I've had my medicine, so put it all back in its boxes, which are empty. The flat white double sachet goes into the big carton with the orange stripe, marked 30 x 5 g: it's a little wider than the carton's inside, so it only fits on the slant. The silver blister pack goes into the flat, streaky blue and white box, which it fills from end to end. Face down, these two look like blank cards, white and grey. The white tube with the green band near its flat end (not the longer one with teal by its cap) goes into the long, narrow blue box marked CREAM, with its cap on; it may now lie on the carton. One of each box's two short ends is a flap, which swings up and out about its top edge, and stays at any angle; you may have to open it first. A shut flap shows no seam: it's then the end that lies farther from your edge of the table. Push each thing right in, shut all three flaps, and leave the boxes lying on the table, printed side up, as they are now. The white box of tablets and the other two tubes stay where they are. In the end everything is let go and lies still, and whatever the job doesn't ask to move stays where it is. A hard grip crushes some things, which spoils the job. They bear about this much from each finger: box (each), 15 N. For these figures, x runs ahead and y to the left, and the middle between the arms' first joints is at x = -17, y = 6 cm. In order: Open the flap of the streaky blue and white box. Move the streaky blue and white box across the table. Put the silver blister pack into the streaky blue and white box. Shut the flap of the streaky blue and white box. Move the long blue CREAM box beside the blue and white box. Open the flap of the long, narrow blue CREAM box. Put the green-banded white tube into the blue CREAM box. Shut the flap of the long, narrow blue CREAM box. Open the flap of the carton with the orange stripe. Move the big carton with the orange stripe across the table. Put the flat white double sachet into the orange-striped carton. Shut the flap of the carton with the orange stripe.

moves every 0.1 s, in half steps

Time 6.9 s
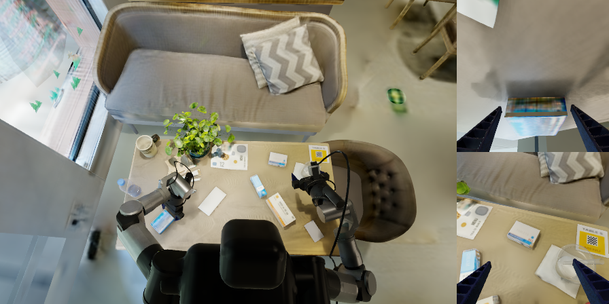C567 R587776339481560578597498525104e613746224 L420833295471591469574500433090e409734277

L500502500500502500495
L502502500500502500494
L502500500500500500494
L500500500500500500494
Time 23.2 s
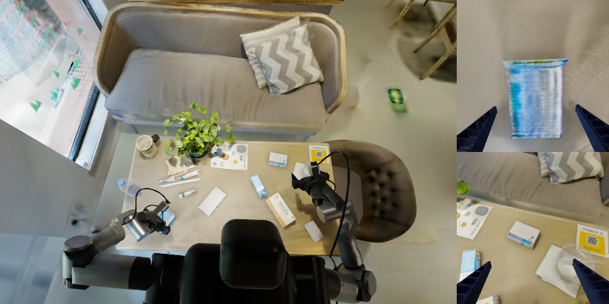C567 R587776339481560578597498525104e613746224 L413826287516596521579500438102e381704242

hold
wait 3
L500512500500500500495
L502526500500500500495
L500534500498500500493
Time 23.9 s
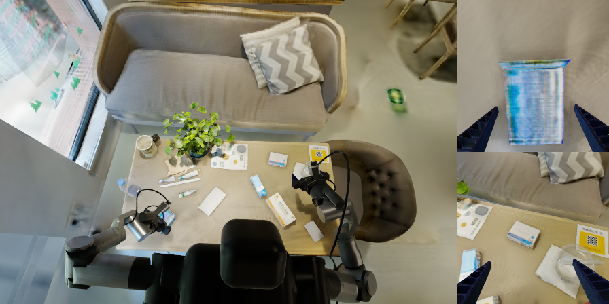C567 R587776339481560578597498525104e613746224 L413830286517596520578500438098e382707242

L498534500498500502494
L496520502
L500506500500498500493
L498500502500500500493
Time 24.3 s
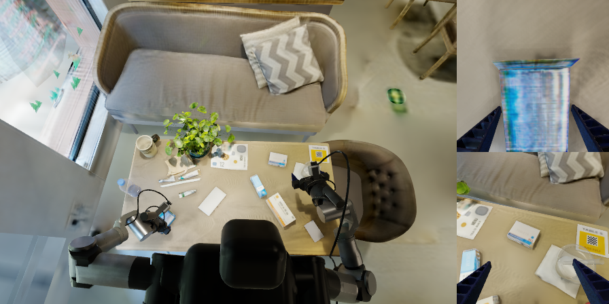C567 R587776339481560578597498525104e613746224 L413833286516597520579500438091e382711242

L500498502500500500493
L500498502502500500493
L500498502502500500493
L502500500500500500493
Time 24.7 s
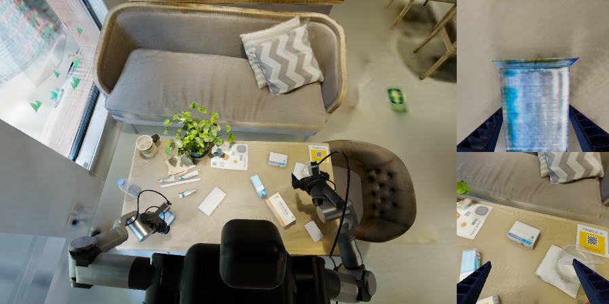C567 R587776339481560578597498525104e613746224 L413833286516597520579500438080e382710242

L500498502500500500493
L500498502500500500493
L500500502500500500493
L500500502500500500493
